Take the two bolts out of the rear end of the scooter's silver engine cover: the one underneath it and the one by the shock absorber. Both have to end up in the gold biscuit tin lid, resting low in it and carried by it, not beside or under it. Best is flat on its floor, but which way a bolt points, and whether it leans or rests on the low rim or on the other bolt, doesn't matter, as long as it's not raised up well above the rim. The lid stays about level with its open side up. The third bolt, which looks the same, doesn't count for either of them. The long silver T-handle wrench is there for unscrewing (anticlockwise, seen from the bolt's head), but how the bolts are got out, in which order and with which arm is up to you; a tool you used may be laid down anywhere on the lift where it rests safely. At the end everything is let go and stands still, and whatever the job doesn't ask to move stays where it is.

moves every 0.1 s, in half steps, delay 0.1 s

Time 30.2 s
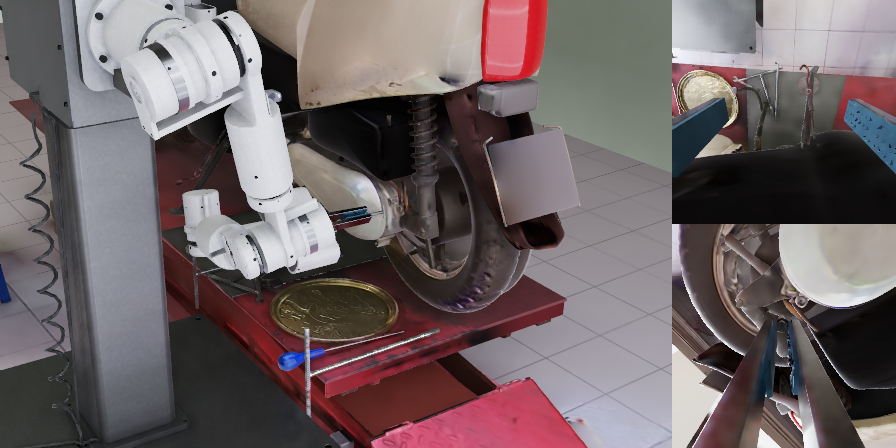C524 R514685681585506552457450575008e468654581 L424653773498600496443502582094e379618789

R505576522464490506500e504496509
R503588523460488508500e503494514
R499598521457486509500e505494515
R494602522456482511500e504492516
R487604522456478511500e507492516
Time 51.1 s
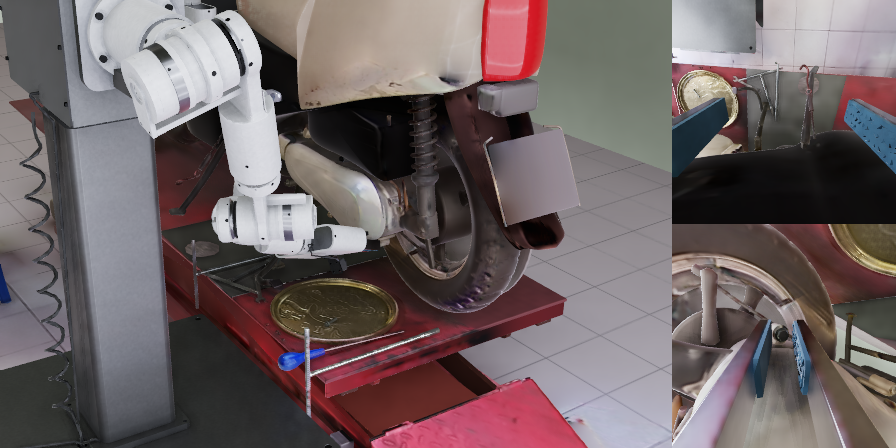C524 R519711704572533560431534564016e461648597 L424653773498600496443502582094e379618789

R501500503526508518500
R502500504528508519500e512498500
R503500502526508518500
R502498504526508518500
R501500503525508520500
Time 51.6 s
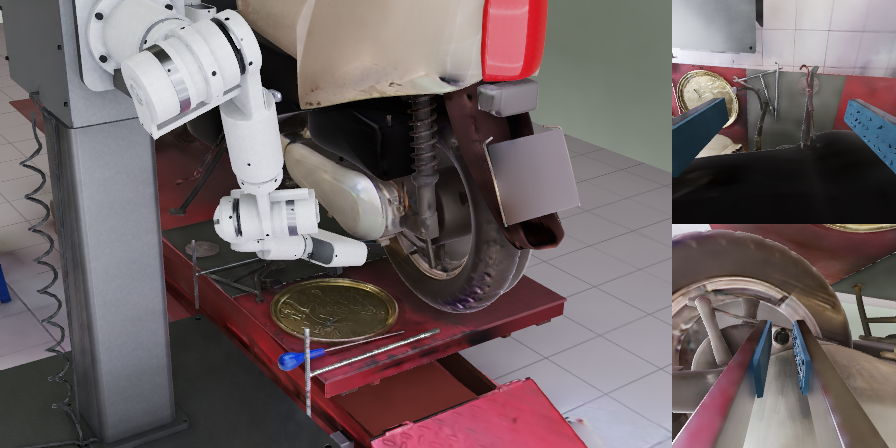C524 R519711704571531562433506574016e462648597 L424653773498600496443502582094e379618789

R502498504525508520500
R502500501514506511490
R500500500503502502490
hold
hold
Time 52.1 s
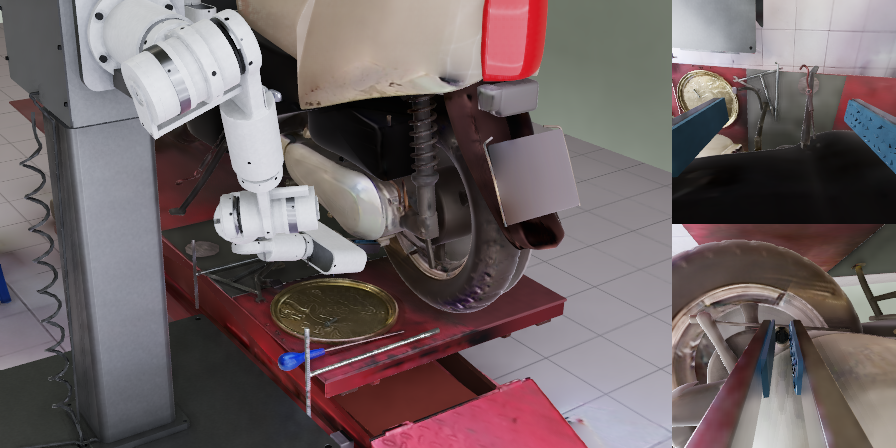C524 R519711705571530563437489577011e462647598 L424653773498600496443502582094e379618789

hold
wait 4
R500500500491498495490
R500500500483498490490
R500500500480498490490
R500500500480496490490
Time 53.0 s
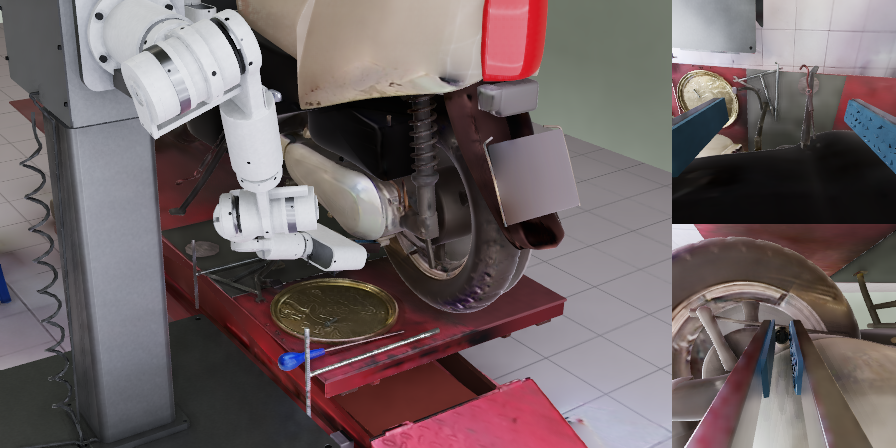C524 R519711704572532561436501576010e462647598 L424653773498600496443502582094e379618789

R499500497480496490490
R499500497481496489490
R499500497479492485490
R500500500473488479490
R501502498473488479490
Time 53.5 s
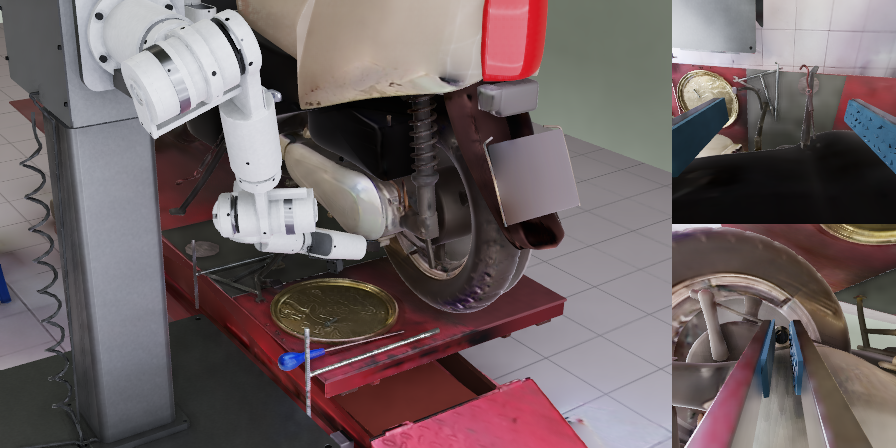C524 R519711704573535559432522571010e461647598 L424653773498600496443502582094e379618789

R499500497475488480491
R493500496486494489491
R488502493
R486500492
R486502492
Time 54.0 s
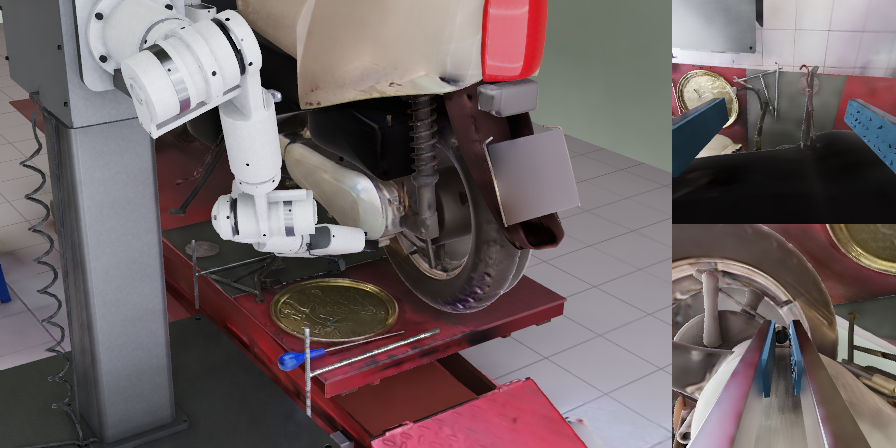C524 R517711703573535559432538562010e461648597 L424653773498600496443502582094e379618789

R486502492
R490500494
R491500495
R491500495
R491502495
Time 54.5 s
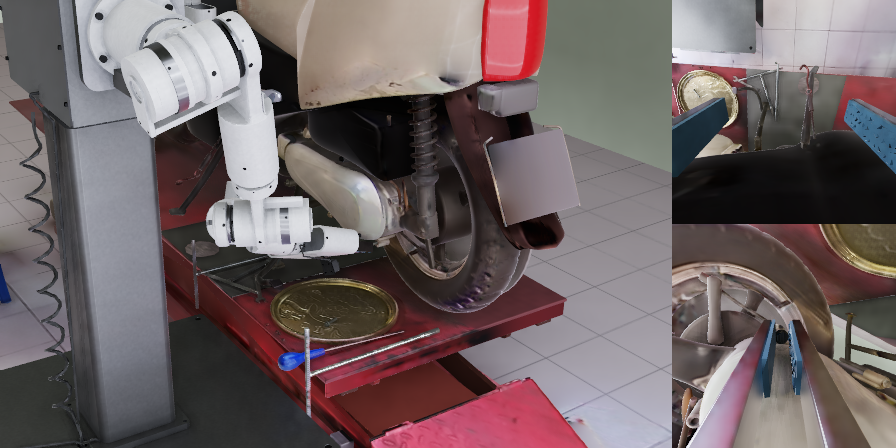C524 R515711701573535559432539562010e459650595 L424653773498600496443502582094e379618789

R491502495
R491500495
R493500496e509502494
R495500497e509502496
hold
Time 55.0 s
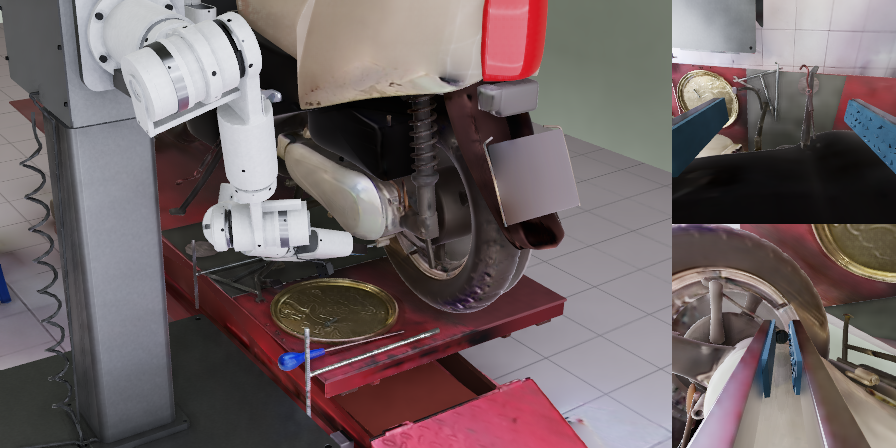C524 R512711700573535559432539562010e459650593 L424653773498600496443502582094e379618789

R497500498
R495500497
R495500497
R497502498
R497500498
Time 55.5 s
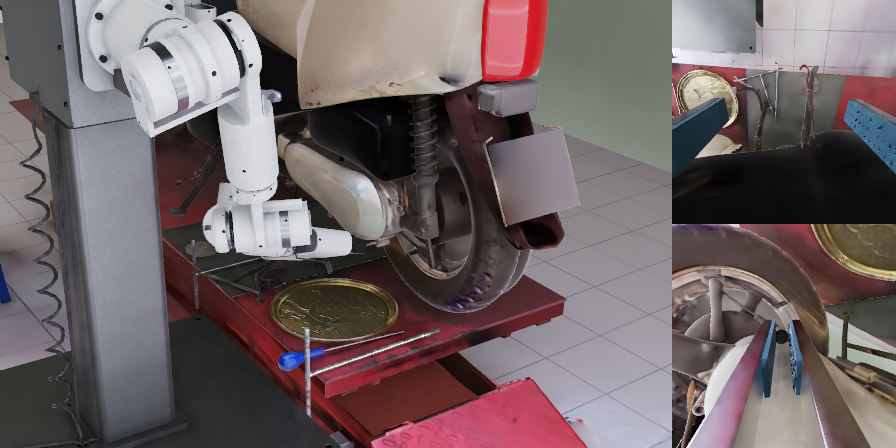C524 R512711700573535559432538562010e459651593 L424653773498600496443502582094e379618789

R495500497
R495500497
R497500498
R497500498
R495502497
